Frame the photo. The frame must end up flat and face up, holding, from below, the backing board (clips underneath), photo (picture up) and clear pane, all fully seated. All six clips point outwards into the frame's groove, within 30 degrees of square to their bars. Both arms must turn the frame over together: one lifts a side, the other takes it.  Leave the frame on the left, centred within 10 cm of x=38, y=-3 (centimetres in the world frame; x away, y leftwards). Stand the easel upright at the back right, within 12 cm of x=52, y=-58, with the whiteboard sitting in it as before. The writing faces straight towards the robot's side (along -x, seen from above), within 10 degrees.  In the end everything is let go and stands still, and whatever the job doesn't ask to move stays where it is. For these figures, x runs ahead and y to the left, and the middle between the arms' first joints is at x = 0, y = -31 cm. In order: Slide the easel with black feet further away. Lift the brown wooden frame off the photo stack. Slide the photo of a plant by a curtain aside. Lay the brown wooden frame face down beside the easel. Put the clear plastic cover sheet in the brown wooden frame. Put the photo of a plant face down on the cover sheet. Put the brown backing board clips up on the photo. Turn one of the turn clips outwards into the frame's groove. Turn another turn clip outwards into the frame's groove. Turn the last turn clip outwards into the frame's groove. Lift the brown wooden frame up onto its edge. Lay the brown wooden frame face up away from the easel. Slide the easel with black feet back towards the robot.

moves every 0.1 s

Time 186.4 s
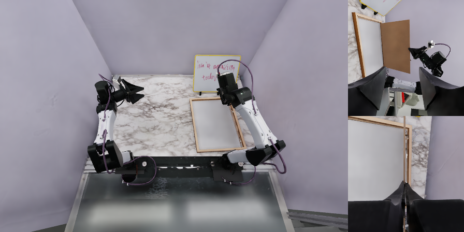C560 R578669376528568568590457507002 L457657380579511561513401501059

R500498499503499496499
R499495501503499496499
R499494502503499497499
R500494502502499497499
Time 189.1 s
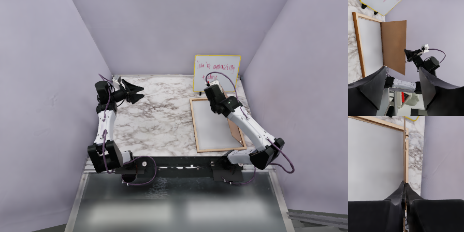C560 R571676374537557574581441506002 L457657380579511560513401501059

R478529502500505486499
R480530501500505485499
R482531499500505485499
R483533498500505485499
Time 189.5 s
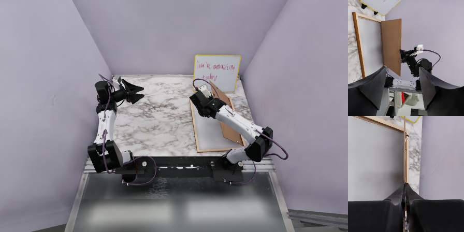C560 R563683374544550574572431504002 L457657380579511560513401501059

R484534497500504485499
R485535496499504485499
R486536495499504485499
R487537495499504485499
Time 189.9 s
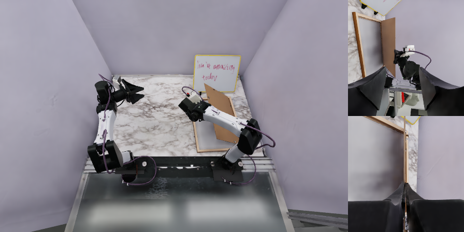C560 R556691375551542575561421503002 L457657380579511560513401501059

R489535495499504486499
R495528494499504489499
R498524495498504491499
R500520495497504493499
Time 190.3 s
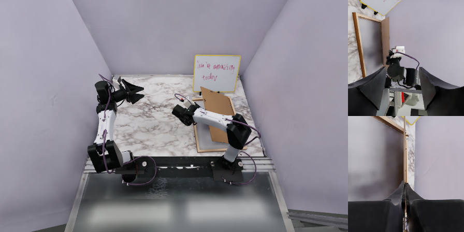C560 R552698374555535575552415502002 L457657380579511560513401501059

R499520496497504494499
R499518496497504495499
R499517496497503496499
R500515496497503497499
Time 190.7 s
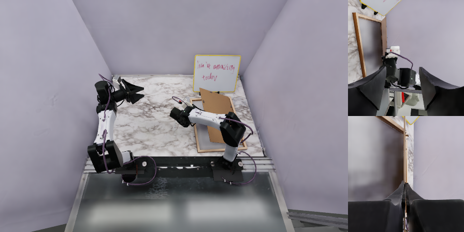C560 R551701374558532575548412501002 L457657380579511560513401501059

R500515496497503497499
R500515496496503497499
R499516496496503497499
R501513496496503498499
